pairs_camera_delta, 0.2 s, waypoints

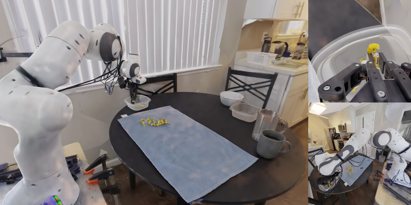R -154 -1 1221, -8 88 47, -30 -47 83, 14. Camera 528, 0 -91 -40

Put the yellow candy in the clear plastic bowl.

position x=-2 y=+7 z=+10 rotation rx=+0.2 ry=-0.6 rz=+1.2 grip=-14
